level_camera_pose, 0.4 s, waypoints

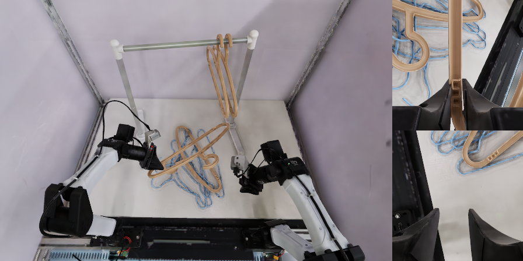R 188 772 281, -64 76 10, 20 4 98, 37. L -138 800 373, 84 54 10, 45 -57 -69, 12. Camera 958, 1 82 57, 100 -1 0
R547693320436576510520504598037 L466700343584554510545443431012

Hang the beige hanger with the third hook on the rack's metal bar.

R545701328438575522541508591037 L472684354590536525542414471000
